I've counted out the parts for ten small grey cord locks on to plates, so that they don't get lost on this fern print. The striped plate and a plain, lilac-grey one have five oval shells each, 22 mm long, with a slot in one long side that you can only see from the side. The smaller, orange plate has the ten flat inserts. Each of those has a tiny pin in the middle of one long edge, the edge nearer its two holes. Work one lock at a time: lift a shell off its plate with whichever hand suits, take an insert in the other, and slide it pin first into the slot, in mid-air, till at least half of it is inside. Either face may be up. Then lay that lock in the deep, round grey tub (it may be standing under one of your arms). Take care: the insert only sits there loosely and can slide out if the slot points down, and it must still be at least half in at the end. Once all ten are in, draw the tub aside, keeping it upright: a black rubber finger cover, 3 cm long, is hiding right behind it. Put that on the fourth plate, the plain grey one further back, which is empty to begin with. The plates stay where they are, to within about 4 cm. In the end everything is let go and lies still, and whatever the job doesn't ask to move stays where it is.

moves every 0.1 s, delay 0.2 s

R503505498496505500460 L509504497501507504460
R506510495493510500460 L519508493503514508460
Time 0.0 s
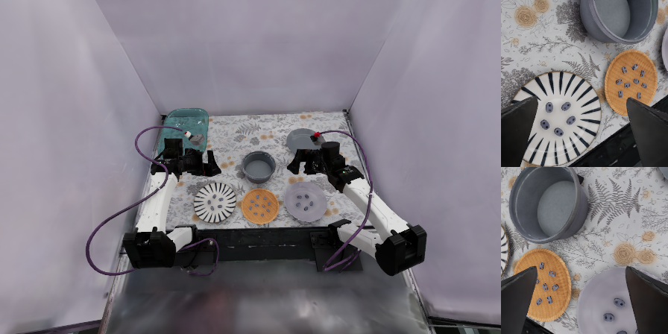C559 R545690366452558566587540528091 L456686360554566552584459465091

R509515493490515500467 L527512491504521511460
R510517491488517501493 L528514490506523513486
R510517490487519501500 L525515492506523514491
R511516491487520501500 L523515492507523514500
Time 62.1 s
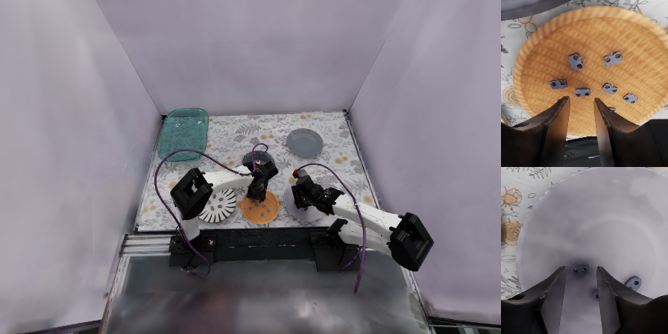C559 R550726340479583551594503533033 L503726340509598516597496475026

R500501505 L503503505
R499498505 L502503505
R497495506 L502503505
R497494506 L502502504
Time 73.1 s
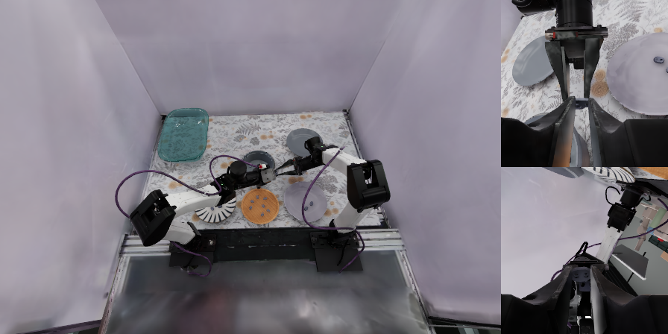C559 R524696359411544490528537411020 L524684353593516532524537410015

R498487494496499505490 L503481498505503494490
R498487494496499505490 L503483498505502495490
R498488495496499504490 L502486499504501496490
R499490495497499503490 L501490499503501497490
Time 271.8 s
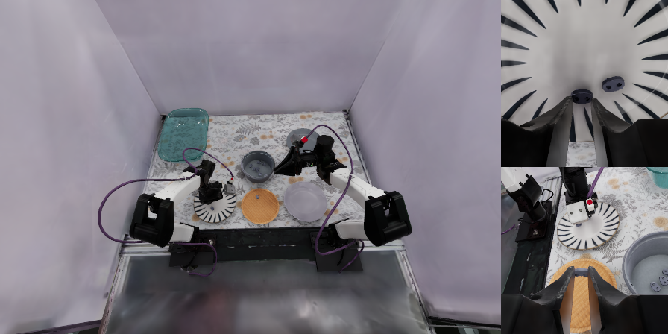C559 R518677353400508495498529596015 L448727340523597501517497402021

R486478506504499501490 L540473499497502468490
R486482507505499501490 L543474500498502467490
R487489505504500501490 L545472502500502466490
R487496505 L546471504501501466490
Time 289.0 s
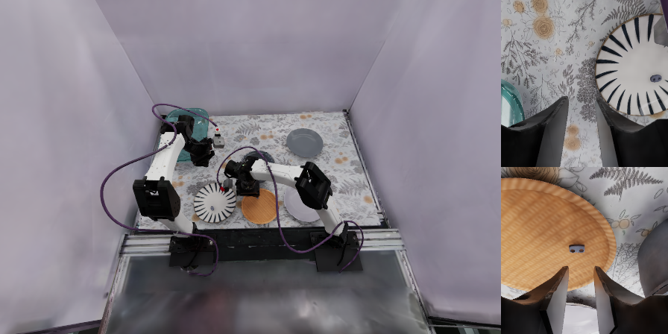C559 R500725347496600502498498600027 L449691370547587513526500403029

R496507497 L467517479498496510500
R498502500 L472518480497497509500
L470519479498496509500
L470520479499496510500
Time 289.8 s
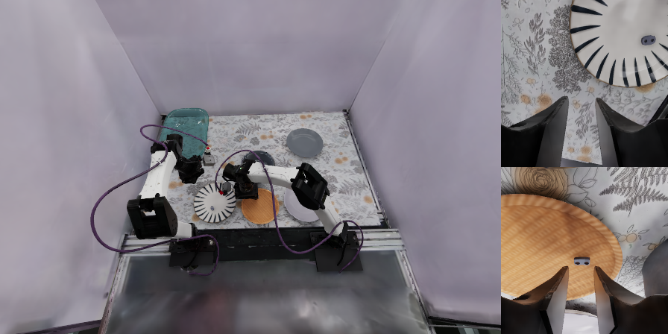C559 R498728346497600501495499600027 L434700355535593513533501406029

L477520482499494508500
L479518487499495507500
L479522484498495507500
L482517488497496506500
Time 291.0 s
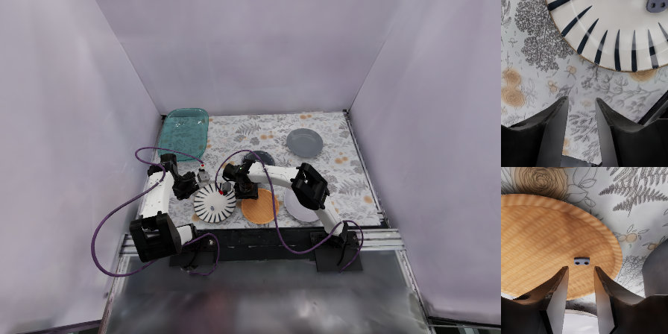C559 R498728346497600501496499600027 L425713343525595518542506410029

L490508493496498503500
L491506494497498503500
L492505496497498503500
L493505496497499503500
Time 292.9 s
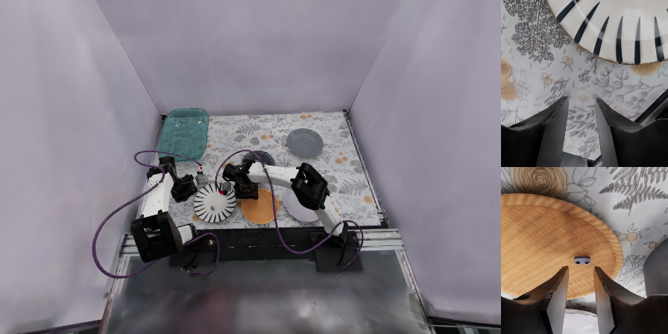C559 R499728346498600501497499600027 L422715341521596516544505411029

R500514501498501497500
R500516501498501497500
R500514501498501497500
R499511502
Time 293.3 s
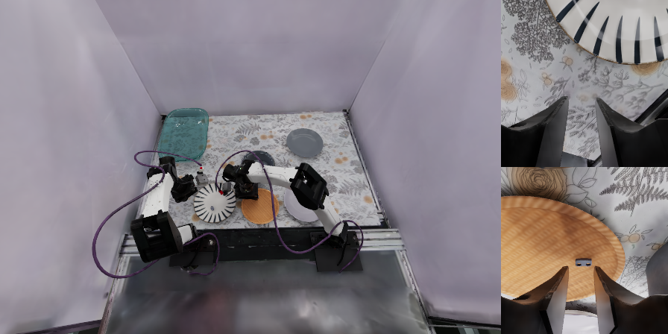C559 R499729345499600501498499600027 L422715341521596516544505411029

R498508502
R497506503
R497506503
R496506503
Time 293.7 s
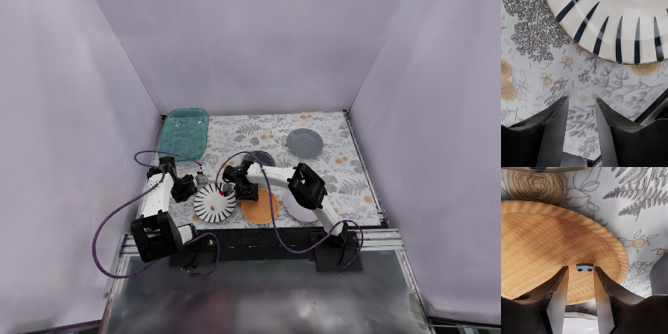C559 R499731345501600500498500600027 L422715341521596516544505411029

R498505502
R499503502
hold
hold
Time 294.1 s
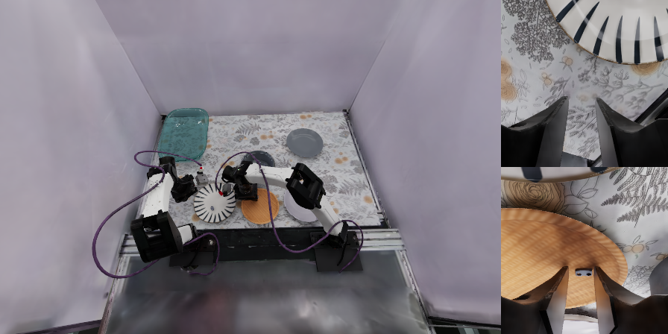C559 R499732345501600499499501600027 L422715341521596516544505411029

hold
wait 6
R500502500500500500474
R500503500500500500474
R500502499500499500484
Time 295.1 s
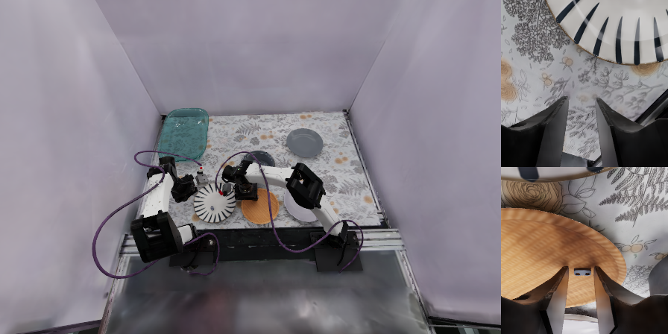C559 R499732346501600500499500600022 L422715341521596516544505411029

R500502499500499500486
R500502499500499500486
R500502499500499500486
R501490499499500506490
R502477500498501513490
R505468500497502521490 L513502498501500500500
R507459501496502526490 L525503496503500499500
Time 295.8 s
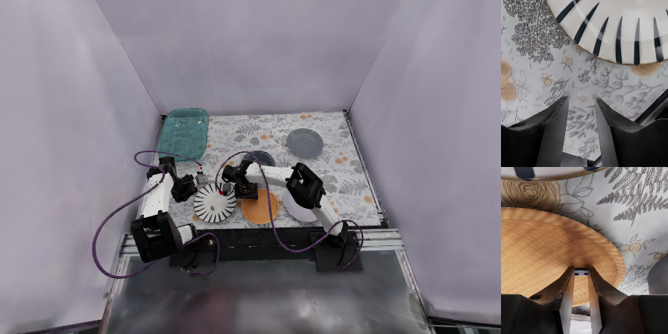C559 R499732346501600500499500600015 L422715341521596516544505411029

R503452502497501531490 L536504494505500498500
R497450502498500534490 L539504496506499498500
R497454500498499534490 L538505499507496497500
R498457498497498533490 L538506500507495497500
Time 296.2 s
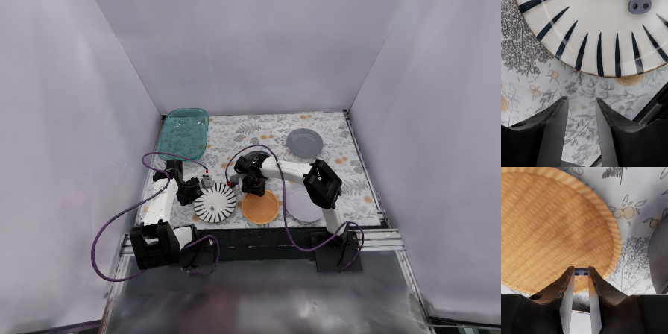C559 R504726347486599496505505600015 L428717338523596516542505409029

R499458498497498533490 L536508502506494497500
R499457498497498534490 L533509503506493498500
R500456498498497534490 L528510505506492499500
R500454498499497535490 L526510507506492500500
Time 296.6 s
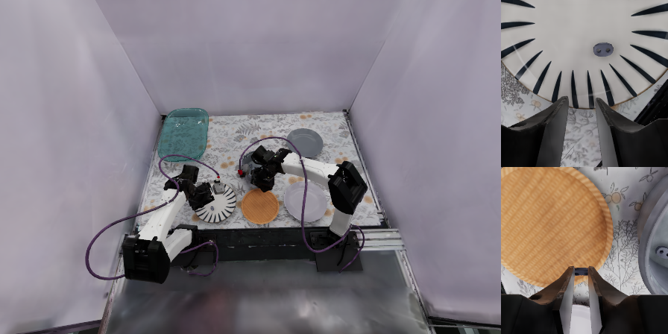C559 R508715349456590494509511599015 L442719334527594519539508408029

R500454497499497535490 L518509510504492502500
R500454496499497535490 L511508512501492503500
R500453496499496535490 L505508513499492504500
R501452496500496535490 L503508512498494505500
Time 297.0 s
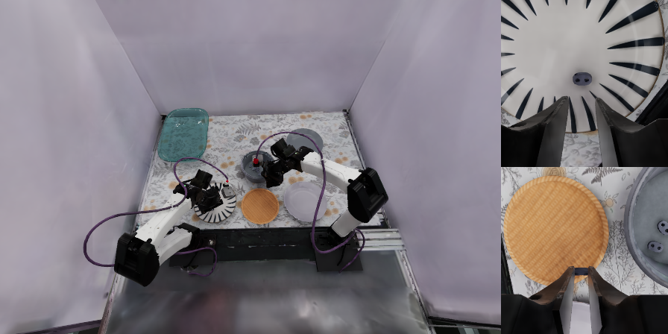C559 R512706351433574493510518598015 L450723332527594520539508408029

R502451495500496535490 L503504512500496504500
R503450493499497535490 L504502512501497504500
R499459491500496527490 L504498514503498502500
R498461491500495525490 L504497515504498502500
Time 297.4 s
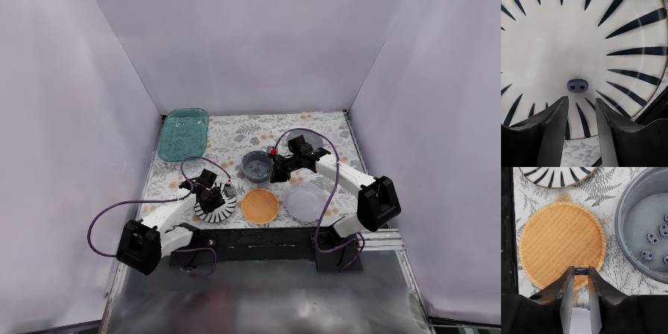C559 R515697353415553495508523597015 L450727331523596513543502410029

R498463491500495524490 L504496515504498502500
R502465492500496523490 L505495515504499502500
R502470492501496518490 L504495516505499501500
R501469492503496516490 L505493516506499501500
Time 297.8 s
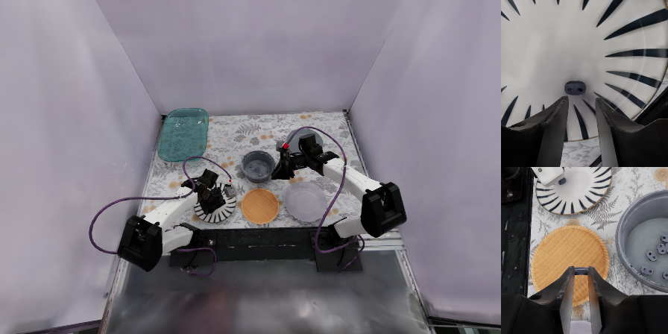C559 R516690354406535495505527596015 L450728331521597511544500410029

R500472491503496515490 L504493517506499501500
R503475491502496514490 L504493516506499501500
R503476491502496513490 L504494514505499500500
R503475492503496513490 L502497509504499500500
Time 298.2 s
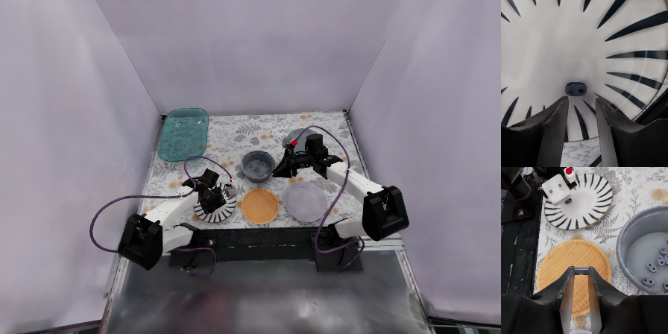C559 R517686354403523496503529596015 L451728332520597512544501410029

R503476491503496512490 L501499504
R503478491503496511490
R502480491504496508490
R501484490504497506490
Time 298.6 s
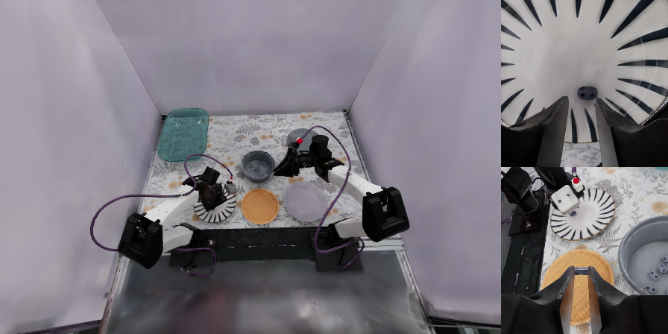C559 R518683355401515497501531595015 L451727335520597516545505411029

R500487490504497504490
R501490490504497503490
R501491490504497502490
R501493491503497502490
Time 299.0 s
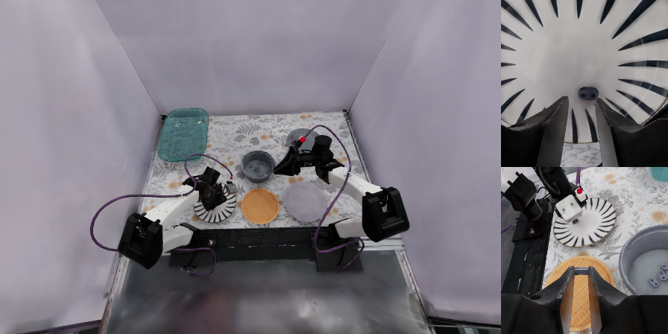C559 R518680355401509496500531595015 L451727335520597516545506411029

R500496494
R500500498
R500502500
R500503501
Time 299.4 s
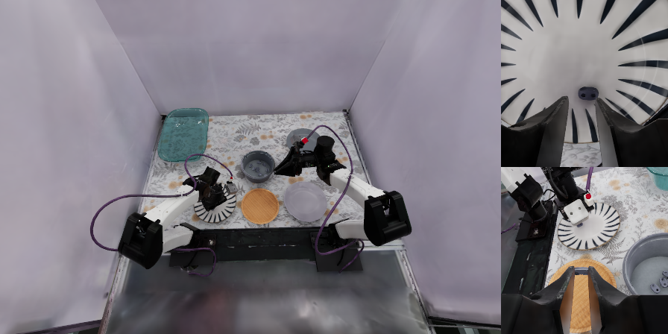C559 R519677352400507494496527596015 L451727335520597516545506411029

R500503501
R500503501
R500502501
R500502501
R500502501
R500502501
R500502501
R500502501
R500502501
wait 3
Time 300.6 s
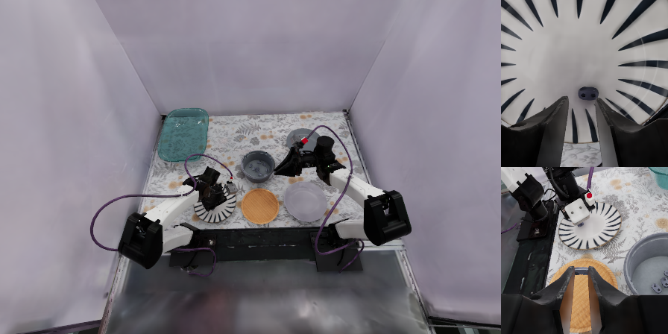C559 R519678352400507493496528596015 L451727335520597516545506411029

hold
L500500498
L500500496
L500502495499500500500
L500504495497500501500
L498508493495500502500
L497511492493499503500
L496512491492499504500
L497512491492499504500
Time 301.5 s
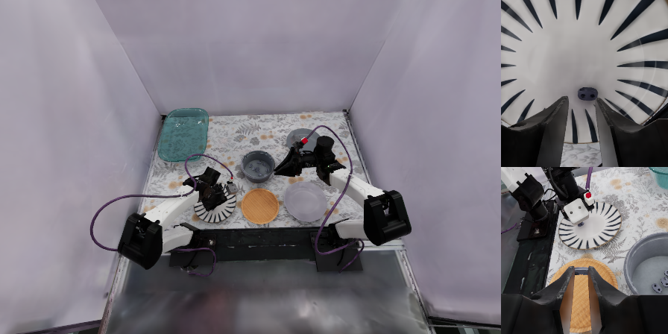C559 R519678352400507493496528596015 L452727335520597516544505411029

L497509493494500503500
L498506495496500502500
L498503496
L498503497
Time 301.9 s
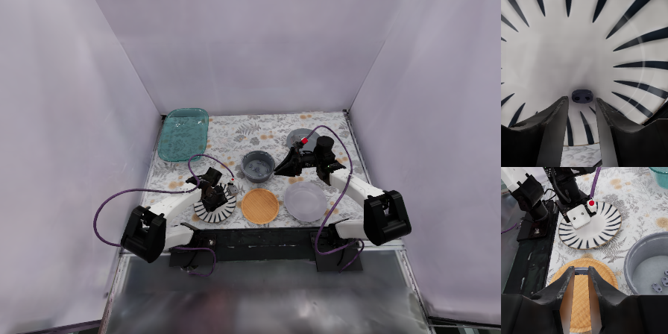C559 R519678352400507494496528596015 L451729333518598510544502410029

L498503497
L498503497
L499502497
L499502497
L499501498
L499501498
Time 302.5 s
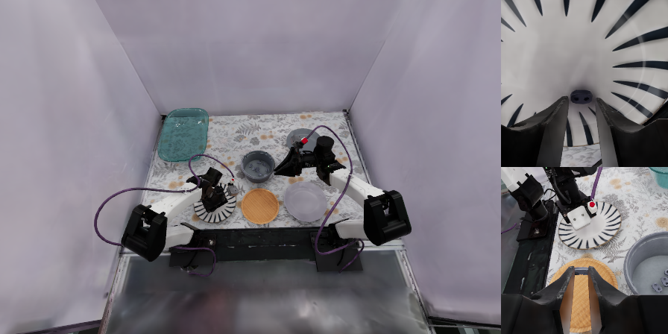C559 R519678352400507494496528596015 L451730333517598509544501410029

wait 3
L499501499499499500471
L499501499499499500471
L500501499499500500480
L500501499500500500480
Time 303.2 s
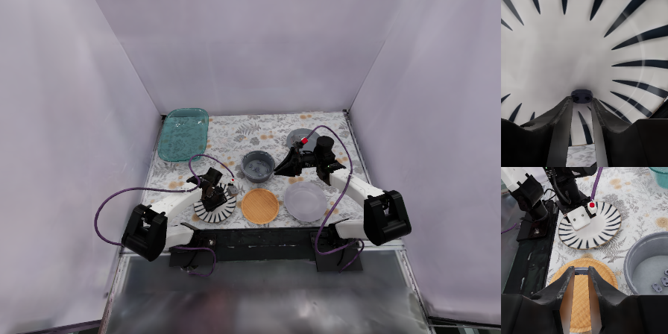C559 R519678352400507494496528596015 L451730332517598508544500410020

R496496501 L506488500500501493480
R493493502 L511475502501501486490
R490489503 L521467505502503478490
R488485504 L529461512506504473490
R486480504 L535463515507506471490
R485477504 L538466514507507470490
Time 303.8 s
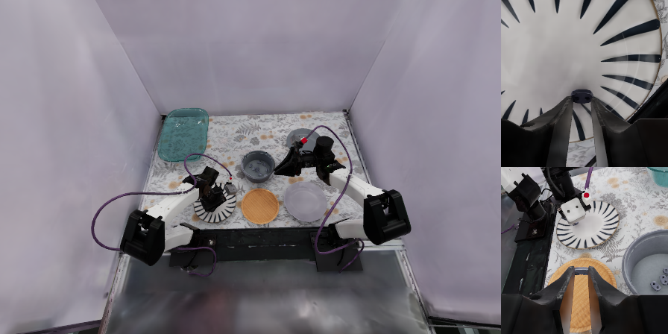C559 R518679353400508495498529596015 L452727331524597507546495411020

R485481503 L540466515507507469490
R486486501 L542464519509507468490
R486491500 L544462523511506467490
R486493500 L545461525512506466490
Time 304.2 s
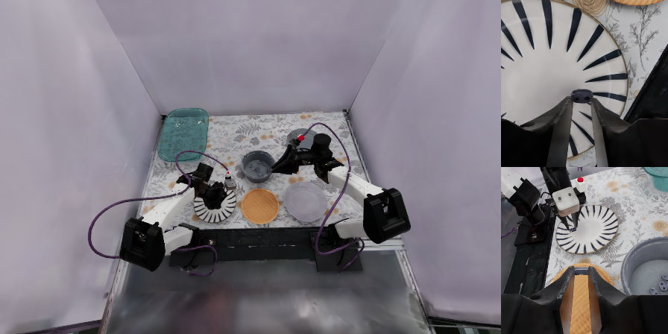C559 R515676354400508495498529596015 L461720332550586507541483410020

R486494500503499501490 L545460525513505465490
R486495501504499502490 L545461524512505465490
R487495500504499502490 L544463521511504466490
R488495500504499502490 L542464519510504466490
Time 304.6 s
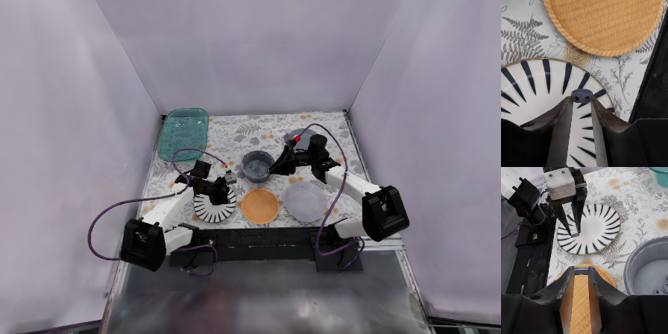C559 R513678354401509495498531595015 L472713337572569509533478408020

R489495499504499502490 L542463519509504466490
R490496498503499502490 L542460518510505465490
R491497498503499502490 L542459518510505465490
R492498497502499502490 L542456518511505465490
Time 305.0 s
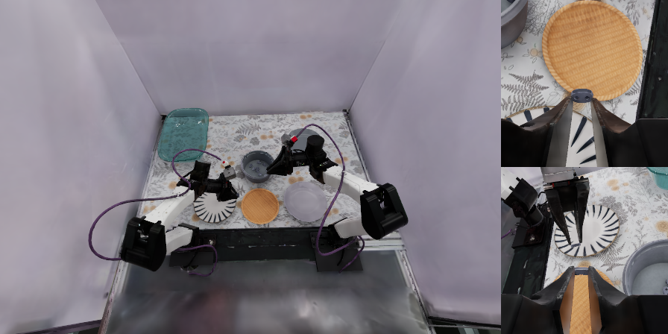C559 R511679354401509495498530595015 L481709340586549511527475407021

R492499496 L541453518512505465490
R492498496 L538449518514505466490
R493497496502499502490 L531452515514504471490
R493497497502499502490 L528453512514504473490
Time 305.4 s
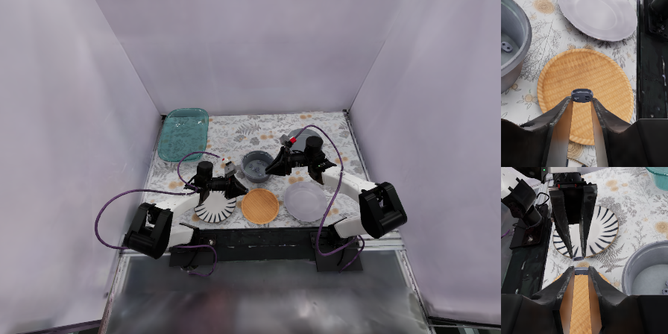C559 R510680354401509496499529596015 L492705344597523511518468407021

R494497496 L525454509514503475490
R493497496 L521456507514502478490
R494497496502498501490 L513461504514501483490
R494497496502498501490 L509463505513499487490
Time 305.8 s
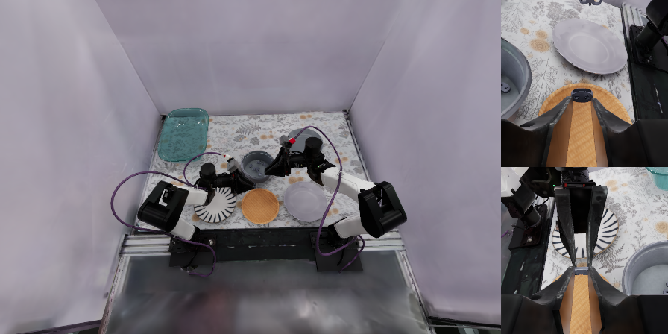C559 R509680354400509496499529596015 L500700348599506509510467406021

R493497496 L507468506511498491490
R493498496 L508474507509498494490
R493498496 L509476510508497495490
R493499496 L509475513508496495490
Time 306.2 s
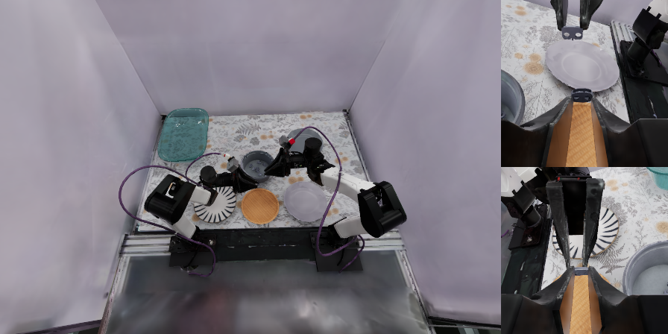C559 R509681354400509496499529596015 L503695347600495505503471404021

R493498496502499502490 L509475513507496495490
R494498496503498502490 L507477512507495496490
R495496497503498502490 L504479511507495496490
R495495497502498502490 L503479511507495496490
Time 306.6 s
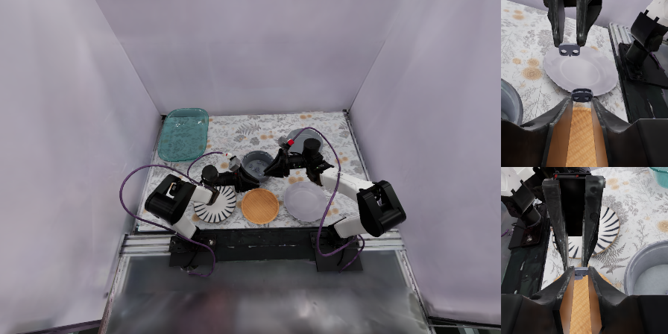C559 R508682353401509496499530595015 L505693347600494504502472404021

R495494497502498502490 L502480511507496496490
R495494497502498502490 L502480511507496496490
R496495497 L502479511508496495490
R497496498 L502481509508497496490
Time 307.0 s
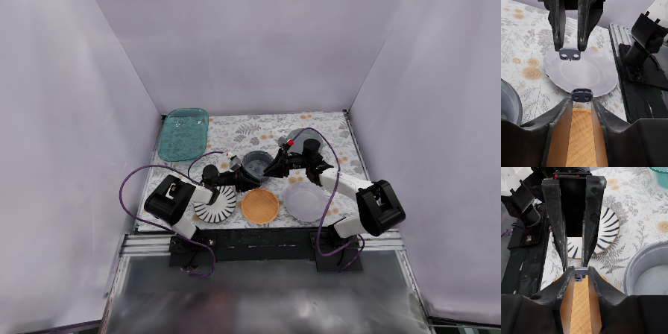C559 R508682353400509496498529596015 L506693347600495505503471404021

R499497499 L501487506505498497490
L500493503504499498490
L500497501
hold
